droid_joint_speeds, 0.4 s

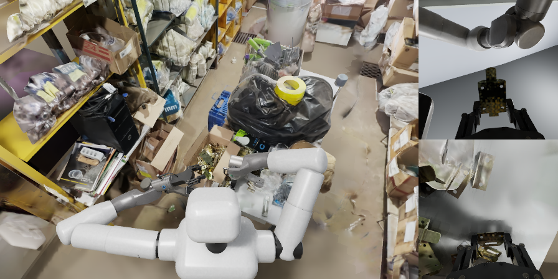R joints 123 21 -133 -109 -78 -51 -11, 339 -88 13, 0 2 -100, -97 24 0, 39. L joints -92 84 116 -131 79 29 46, 269 57 318, 10 -90 42, 98 2 -17, 40. Camera -159 11 1185, 56 2 -83, 1 -100 -1

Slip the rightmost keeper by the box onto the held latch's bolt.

[0.01, 0.00, 0.01, 0.00, 0.00, -0.01, -0.01, 1.00, 0.00, 0.00, 0.00, 0.00, 0.00, 0.00, 0.00, 1.00]
